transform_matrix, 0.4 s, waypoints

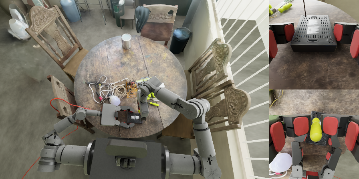R 362 -67 106, -1 0 -100, -97 -24 1, 2. L 324 -3 24, 6 -90 -43, -100 -4 -5, 74. Camera 28 -24 1317, 40 2 -91, 8 -100 1
right matrix: 0.239 -0.971 -0.005 0.362 -0.971 -0.239 -0.002 -0.067 0.001 0.006 -1.000 0.106; gripper: 0.002
left matrix: -0.027 -0.998 0.056 0.324 -0.430 -0.039 -0.902 -0.003 0.903 -0.048 -0.428 0.024; gripper: 0.074

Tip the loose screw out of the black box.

right matrix: 0.890 -0.456 -0.004 0.352 -0.456 -0.890 -0.004 -0.066 -0.002 0.005 -1.000 0.105; gripper: 0.000
left matrix: -0.026 -0.998 0.056 0.324 -0.429 -0.040 -0.902 -0.003 0.903 -0.048 -0.428 0.024; gripper: 0.062
